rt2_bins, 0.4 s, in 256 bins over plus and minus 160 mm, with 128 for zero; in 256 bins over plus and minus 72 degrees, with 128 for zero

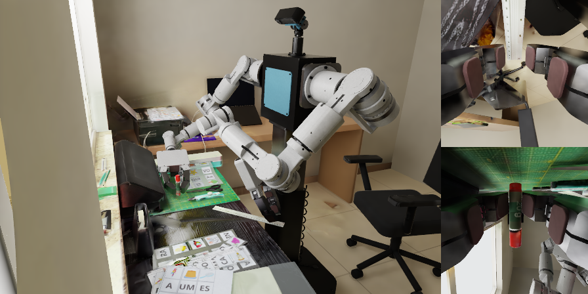R 503 -97 43, 9 95 -29, -99 11 2, 24. L 185 220 30, -33 33 -88, -73 -68 2, 45. Camera 752 1148 711, -32 -88 -34, -94 34 0

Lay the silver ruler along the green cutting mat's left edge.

0 129 127 117 128 128 128 195 117 138 104 128 128 128 131
